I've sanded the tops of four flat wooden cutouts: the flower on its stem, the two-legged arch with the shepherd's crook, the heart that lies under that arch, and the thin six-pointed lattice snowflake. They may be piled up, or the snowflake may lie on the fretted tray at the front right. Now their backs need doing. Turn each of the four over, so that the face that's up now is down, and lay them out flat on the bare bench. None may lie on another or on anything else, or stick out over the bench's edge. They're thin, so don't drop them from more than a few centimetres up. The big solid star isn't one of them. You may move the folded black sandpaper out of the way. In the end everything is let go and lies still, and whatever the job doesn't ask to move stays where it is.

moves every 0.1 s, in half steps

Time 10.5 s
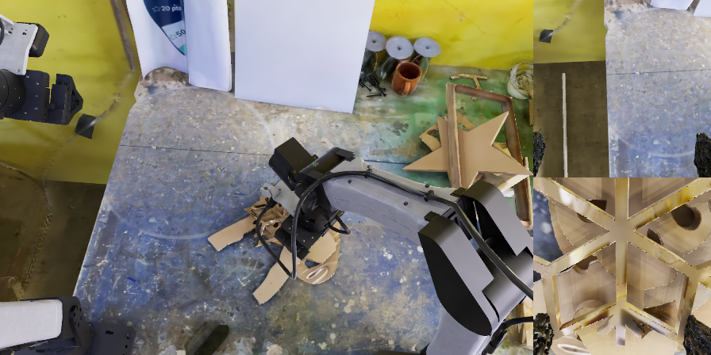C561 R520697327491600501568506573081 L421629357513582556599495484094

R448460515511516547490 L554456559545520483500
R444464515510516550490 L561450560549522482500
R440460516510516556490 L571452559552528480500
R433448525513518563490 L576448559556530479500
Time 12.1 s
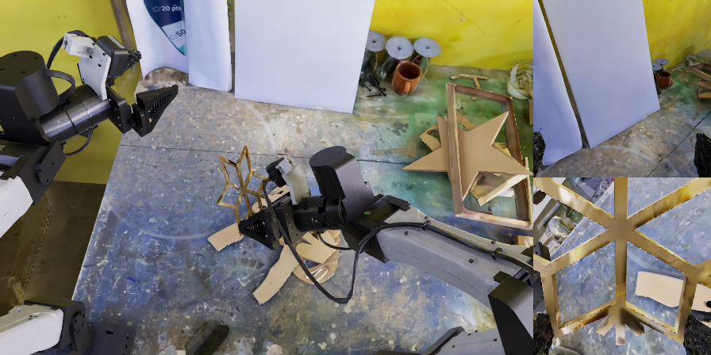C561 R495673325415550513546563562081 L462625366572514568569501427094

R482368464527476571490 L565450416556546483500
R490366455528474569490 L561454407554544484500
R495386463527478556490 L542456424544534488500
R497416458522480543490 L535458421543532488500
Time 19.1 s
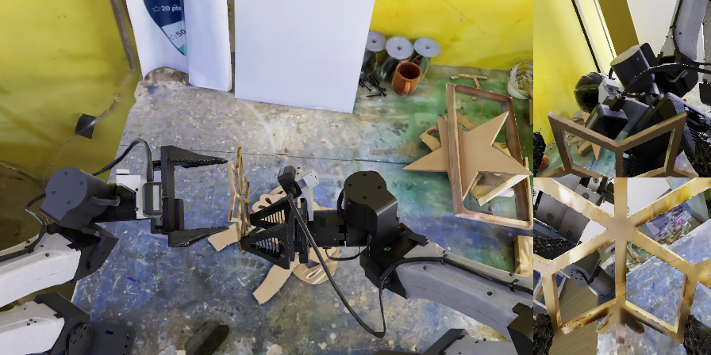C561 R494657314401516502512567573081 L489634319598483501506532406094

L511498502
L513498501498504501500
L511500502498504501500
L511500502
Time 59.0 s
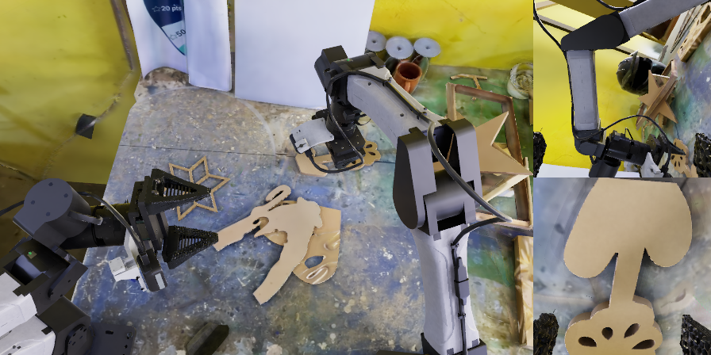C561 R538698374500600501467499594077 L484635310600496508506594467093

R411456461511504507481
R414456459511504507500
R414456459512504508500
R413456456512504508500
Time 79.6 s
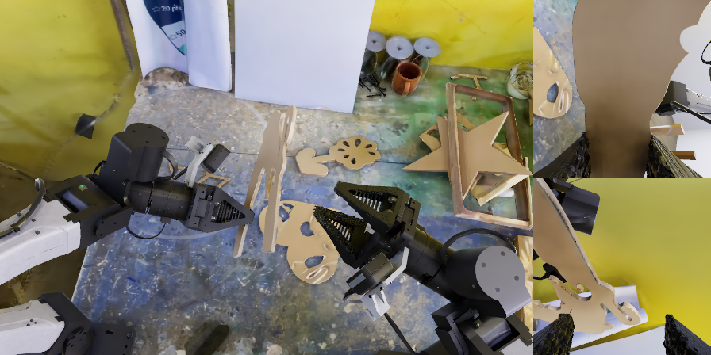C561 R521621311414478547535408520057 L495655319591541498534420451035

R535532560445526506500 L445584536549490539490
R539526558447526507500 L443586530546494543490
R542526555448528509500 L439586525544496543490
R543532552446528510500 L436584522543500546490
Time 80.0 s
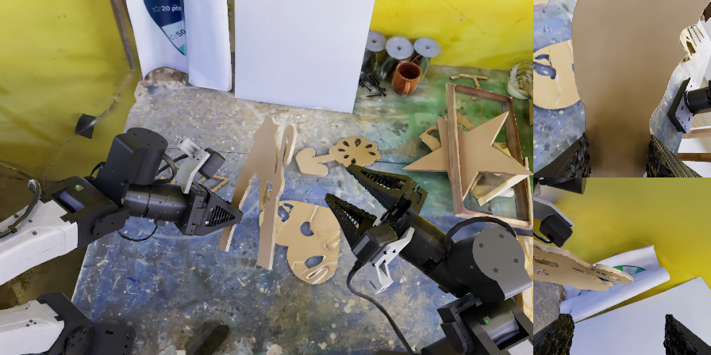C561 R526625319422489561540416536057 L489663323583555509547439436035

R542534550446528510500 L433582521539502547490
R545536547446528510500 L432580517538506550490
R547538545446530510500 L429580516534508551490
R551536539447532511500 L427578510532510552490
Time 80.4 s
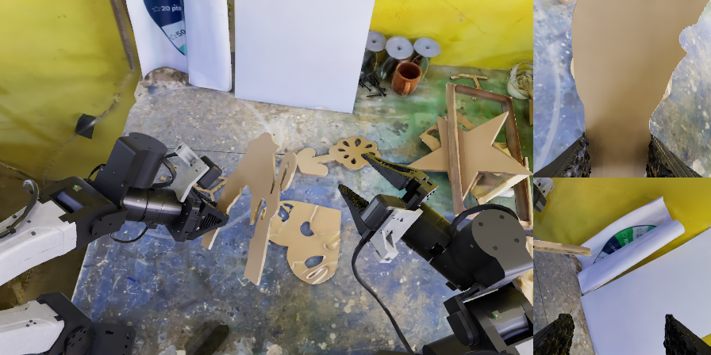C561 R533630326431503572549428549057 L482671326572567518554462425035

R554534535449532513500 L424578509528512553490
R558532534452534514500 L423578505525516555490
R560530529452536516500 L420578502522518558490
R558528523454536515500 L418578498517520558490
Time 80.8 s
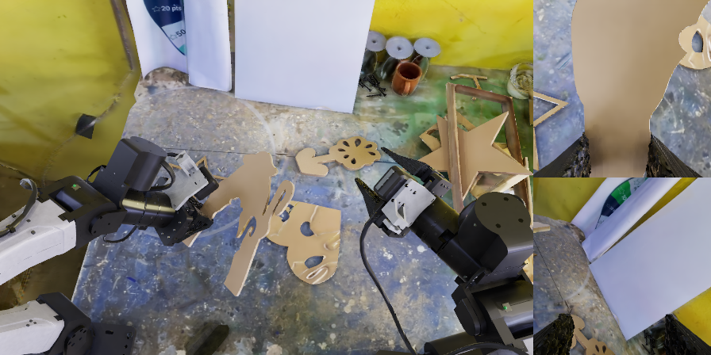C561 R541634331444517581561443555057 L475677328558578523553485417035

R561524520457536516500 L419578496515520558490
R563524515457536516500 L419574494512522560490
R564526512458538518500 L418570492509524559490
R562526505459538517500 L417568488505526560490
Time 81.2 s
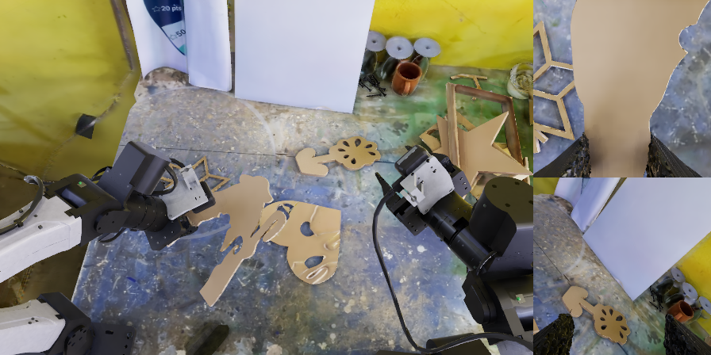C561 R549637334456529585573456553057 L468683328543587524546502411035

R560526501459538517500 L417562488503528559490
R563524496461540517500 L419560488498528558490
R564522493462540518500 L419556488496530557490
R562522488464542518500 L432562489486524554490
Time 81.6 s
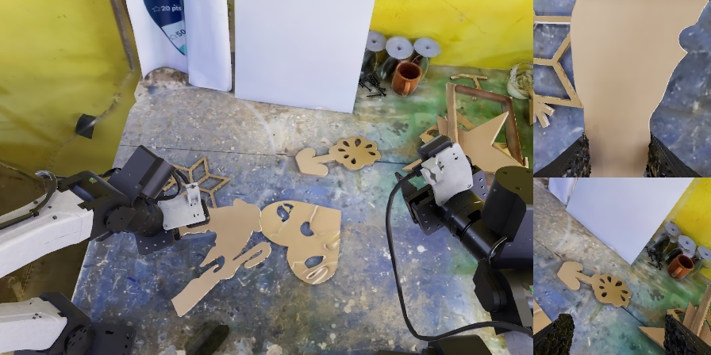C561 R560641335472544585586473543057 L459691327523595519529512405035

R560522484464542518500 L443568491476518550490
R558522478464542518500 L459552494480510537490
R560520473466544517500 L467530493488506526490
R559520469466544517500 L471510492496504517490
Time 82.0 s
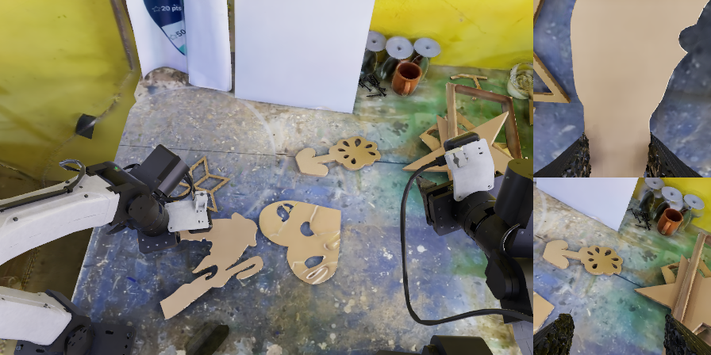C561 R568644333484555582594484529057 L456698328511599511522509403035

R557520464466544517500 L473506491496502512490
R556518460468544518500 L472508489494502513490
R554518456468546516500 L474508488494500513490
R548516452470544516500 L477508489495500510490
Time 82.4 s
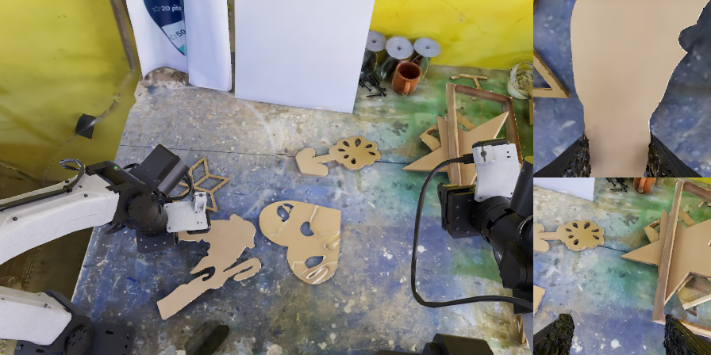C561 R577647329496566575599494510057 L455698327509599511521509403035

R543514454471540515500 L482506492496500508490
R534512460477534513500 L489506493498500505490
R529504468483528511500 L493506494
R525496476489522506500 L496504495
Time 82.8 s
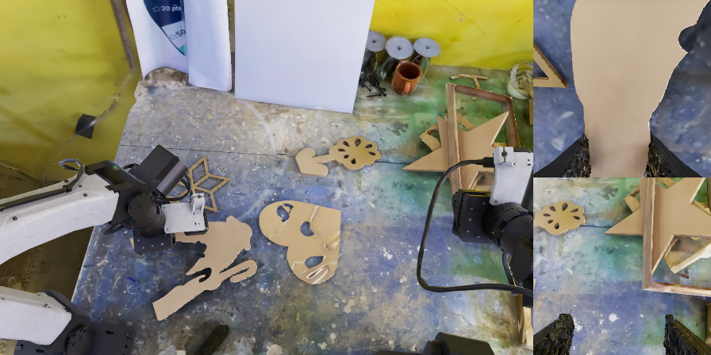C561 R583648324505574567600500492057 L453698327506599510521509403035

R523488483493520505500 L499504496
R520488486495518504500 L499504496
R519488489497516503500 L499504496
R520488490497516503500 L499504496
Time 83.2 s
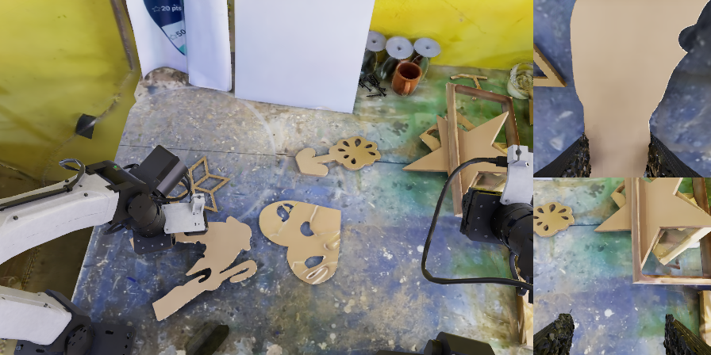C561 R586647322509576565599502484057 L453698327506599510521509403035

R520488490497514503500 L499504496
R516488492496512501500 L499504496
R510492492496508501500 L499502496
R504494494 L499502496
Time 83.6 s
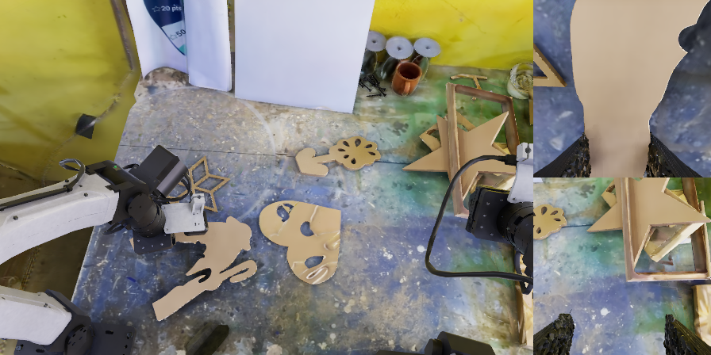C561 R588646322511576564598502480057 L453698327506599510521509403034

R504496494 L499504496
R504494494
R504494494
R503494497
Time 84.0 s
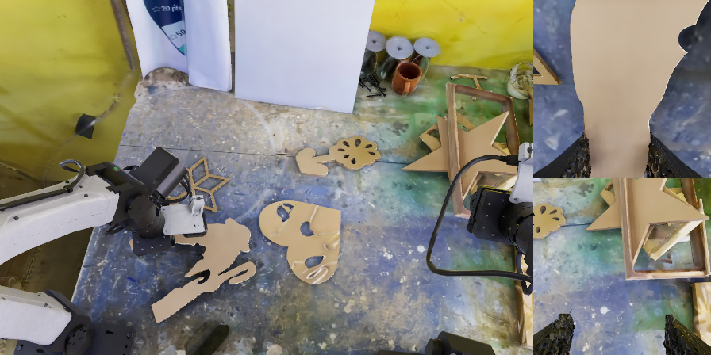C561 R588646321512577563598502479057 L453699326505599509521508402034

hold
hold
hold
hold
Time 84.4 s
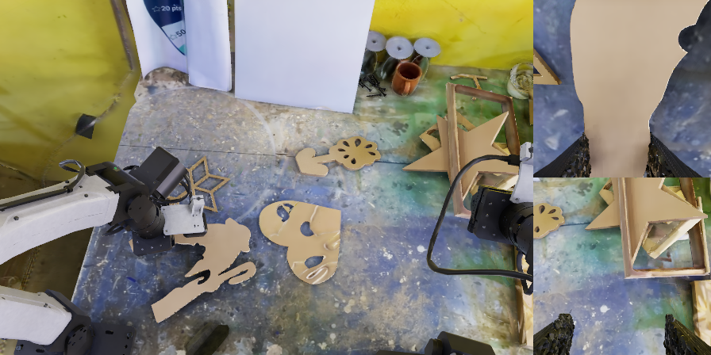C561 R588646321512577563598502479057 L453699326505599509521508402034

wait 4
R484504519496490501510 L501506502496498501490
R468510540491482503510 L501514502493498505490
R451516557486474503506 L501516502491500505490
R436520564484470504500 L504512505493500505490
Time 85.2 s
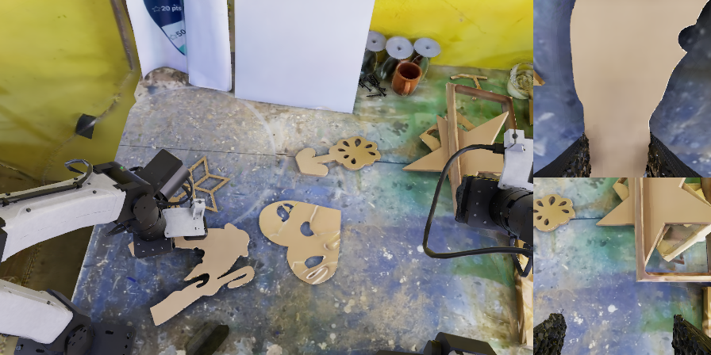C561 R584648326505582557599503487067 L452702325502600505520504402034

R436516562488472502500 L508504510
R435516561490474502500 L509498514500498500490
R432512557494474502500 L510496515
R427516557494474502500 L510496515500500500490
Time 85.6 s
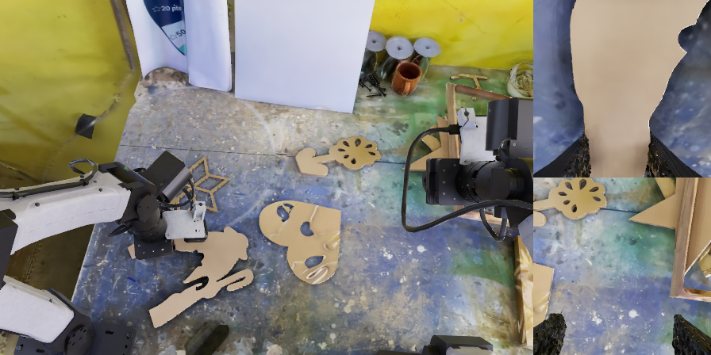C561 R573653335496588548600504501067 L451704324500600502520502402034

R447510541498482501500 L511494517
R444514538498482501500 L513492517
R437516536496482500500 L513490517
R421524545493476498500 L511490517
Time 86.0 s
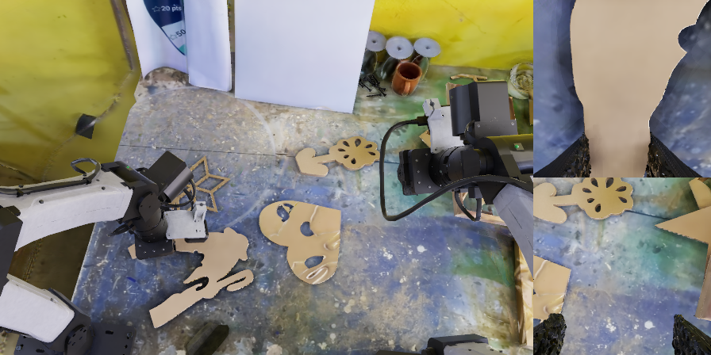C561 R564656340491590543599504511067 L451704324500600502520502402034

R442520532496482500500 L511490517
R441522526496484500500 L509490514503498497518
R436522524496482500500 L505494507502498499518
R414532528493476498500 L501498502500500500516
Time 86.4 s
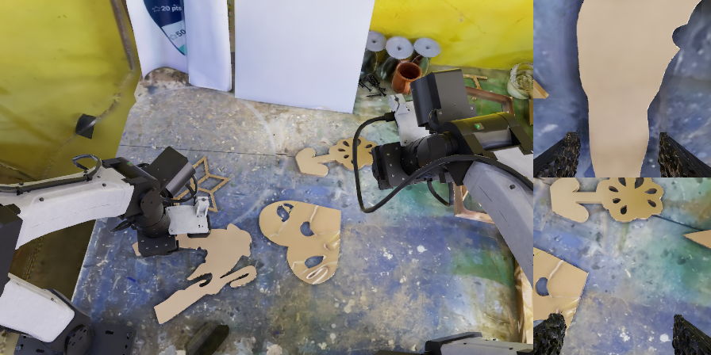C561 R557659344489592538598504519067 L453703326501600503520503402051

R437526521494482500500
R439528514495484498500
R432528513495484498500
R413536513492478496500
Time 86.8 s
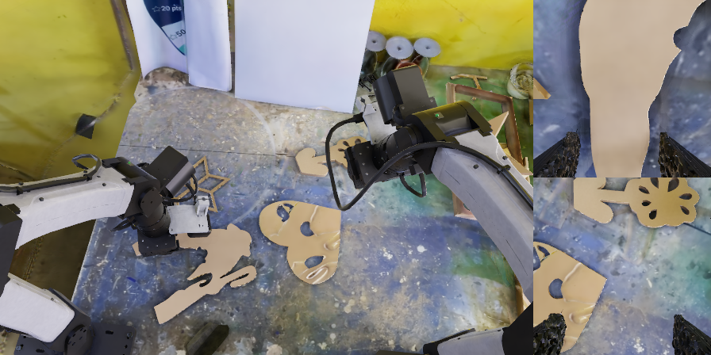C561 R545665346487594531595504530067 L453703327501600503520503402051

R409548508490476497500
R413550502490478495500
R416548497490478495500
R438530500495484498500
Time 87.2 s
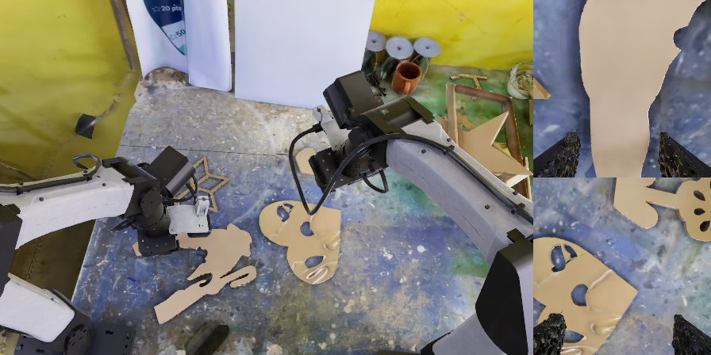C561 R532673347486596523591504541067 L453703327501600503520503402051

R440534495494484496500
R436540490492484496500
R420550485489480493500
R439542484492484495500
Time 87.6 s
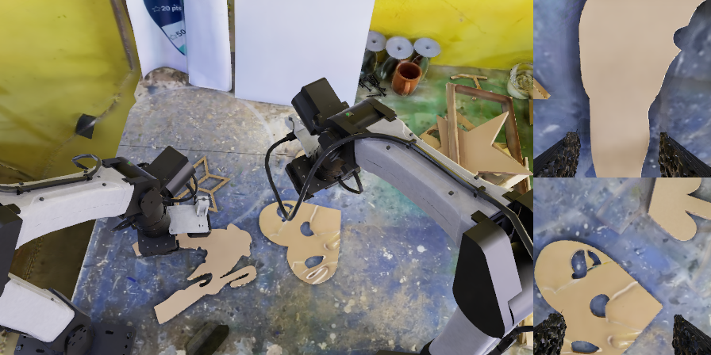C561 R522678346486597518588503548067 L453703327501600503520503402051

R444544480492484495500
R444544476493484494500
R433552476491482493500
R444548476492484495500
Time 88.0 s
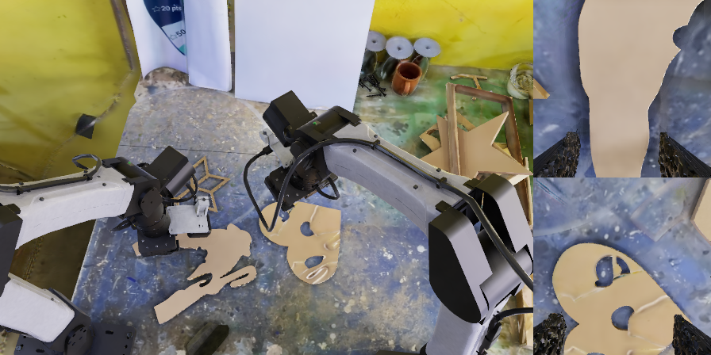C561 R515683343488598514584503554067 L453703326501600503520503402051

R457542477492488495500
R468536478493490494500
R466536477493488494500
R467536476493488494500
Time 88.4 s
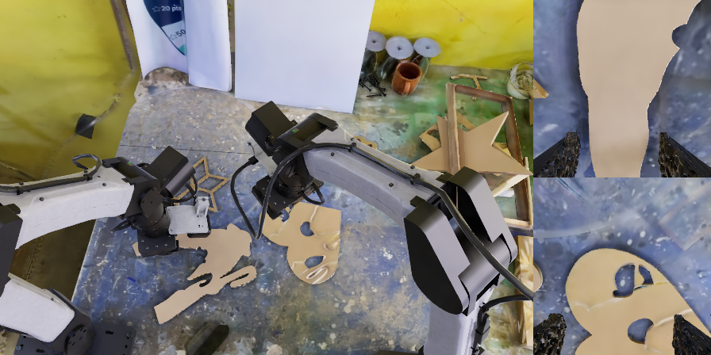C561 R509689341489599510581502558067 L453703326501600503520503402051

R475532477493490494500
R480528480493492494500
R480526482494492496500
R482526479494492496500
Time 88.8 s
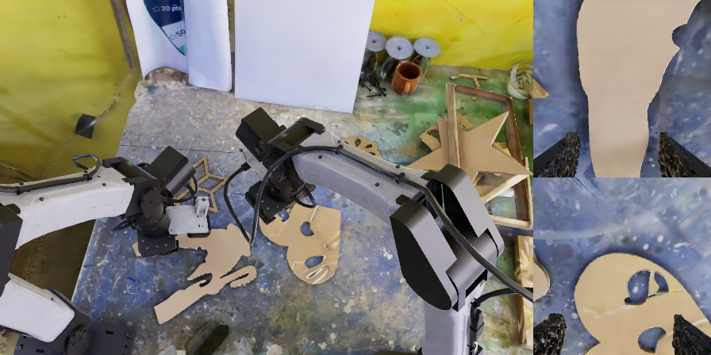C561 R507691340490599509580502561067 L453703326501600503520503402051

R483526478493492494500
R483526478493492494500
R487522481494494496500
R491520482494494496500
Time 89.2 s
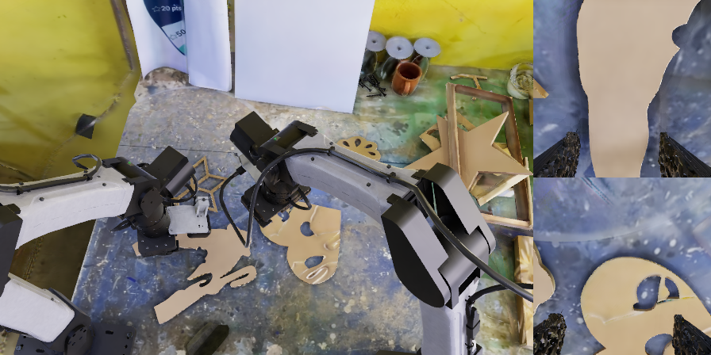C561 R505693339491599508579502562067 L453703326501600503520503402051

R494516483496496495500
R494516483496496495500
R496516482496496495500
R496516484496496495500
R497514486497496497500
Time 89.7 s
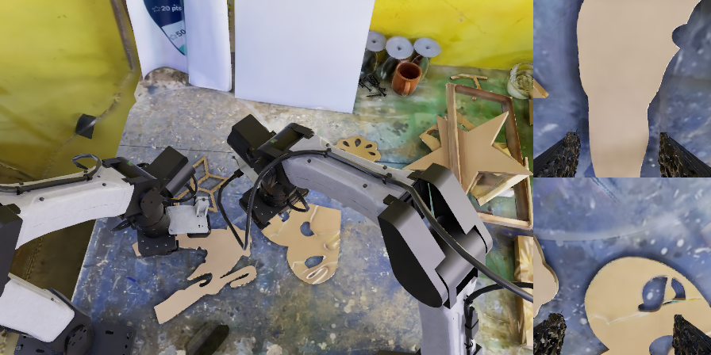C561 R504694338492599507578502563067 L453703326501600503520503402051

R501510491
R502506495
R504504494
R504504494
R505504496
R505504496
R505504496
R503504497
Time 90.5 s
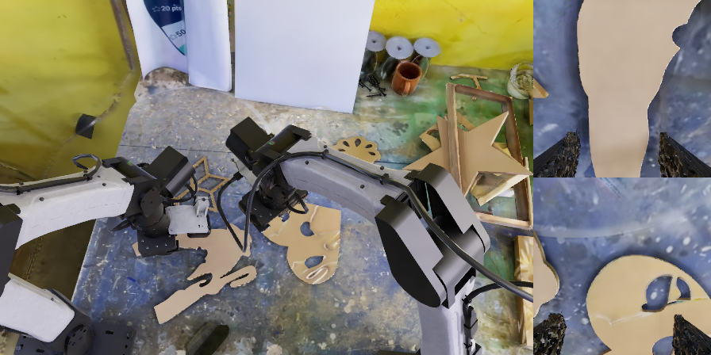C561 R504695337492600506577502563067 L453703326501600503520503402051

hold
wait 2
R499512498497500497500
R497522497494500496500
R497530497493500494500
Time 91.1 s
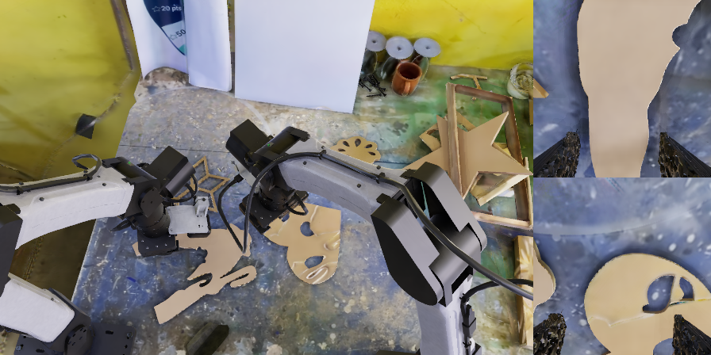C561 R505697337494600504577502563067 L453703326501600503520503402051

R493520498494500496500
R490512502
R488506507500500500500
R488506509500502500500
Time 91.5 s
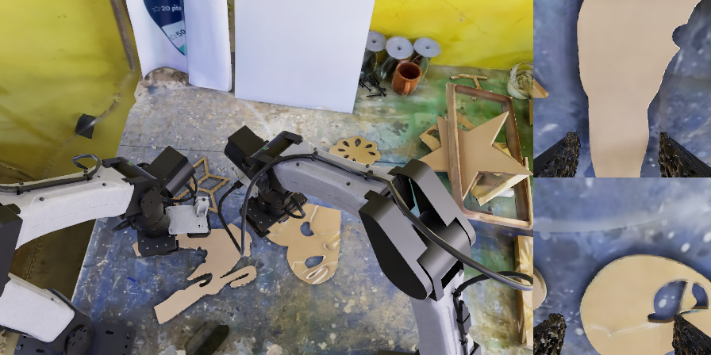C561 R505701336497600502577501563068 L453703326501600503520503402051

R488510507497502499500
R486510509
R486502509
R488496509
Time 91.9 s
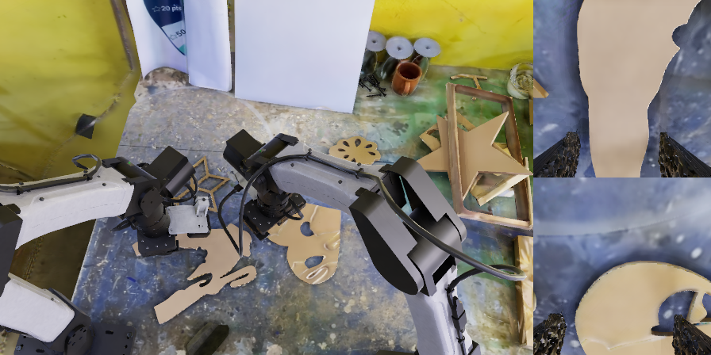C561 R505704335499600500577501564068 L453703326501600503520503402051

R486492509
R486492509
R488492509
R488492509
R489492506
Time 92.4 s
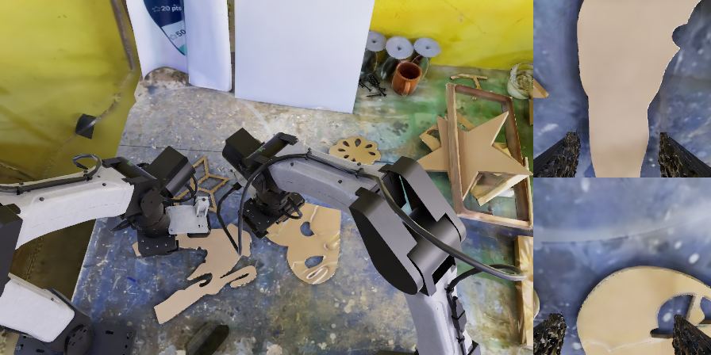C561 R504703336498600501577501563068 L453703326501600503520503402051

R493496503
hold
hold
hold
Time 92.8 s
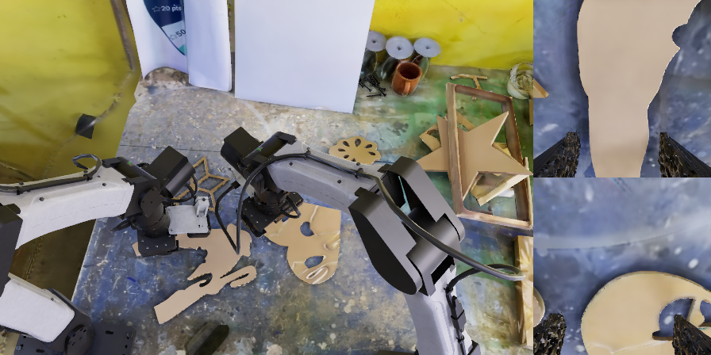C561 R504703337497600501578501563068 L453703326501600503520503402051

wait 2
R501498497497500499500
R502498495
R502502495
R505508492
R505510492496498495500
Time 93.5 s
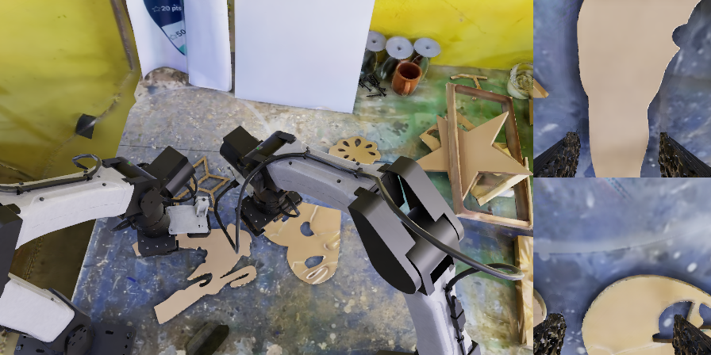C561 R503703337497600501578501563068 L453703326501600503520503402051

R505512492494498496500
R506512493494498496500
R506510493
R506508493
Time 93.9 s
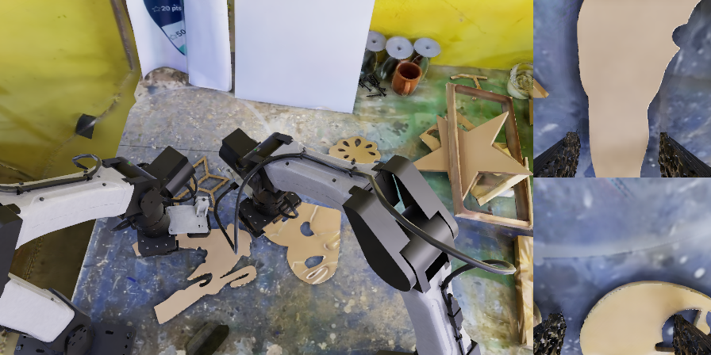C561 R503705337498600500578501563068 L453703326501600503520503402051

R506508493
R506506493
R506506493
R506506493
R506506493
R506506493
R506506493
R506506493
R506506493
R507506495
R507506495
R507506495
R507506495497500497460
R507506495497500497460
